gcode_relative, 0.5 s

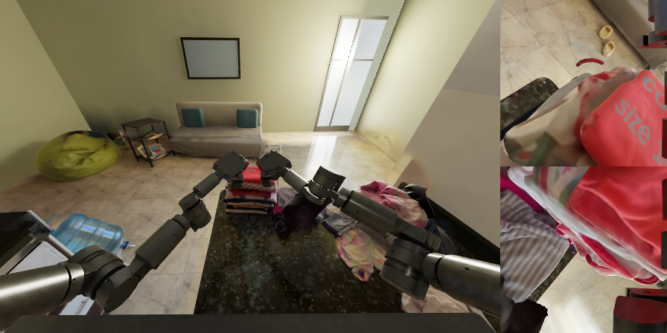R 659 -96 253, 28 -11 -95, -96 -4 -28, 43, tips -59 -65 138, -69 -114 135, -45 -133 135, -5 -90 64. L 667 65 254, 30 8 -95, 94 -18 28, 44, tips -59 84 128, -63 132 123, -41 159 128, -11 105 33. Base. Camera 50 1 723, 83 -1 -56, 0 -100 0

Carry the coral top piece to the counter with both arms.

T1 G91 G1 X10.3 Y-3.8 Z-20.4 A0.0 B-0.3 C0.1 S45.1
T2 G91 G1 X9.2 Y-3.9 Z-21.1 A0.0 B0.2 C-0.1 S45.4
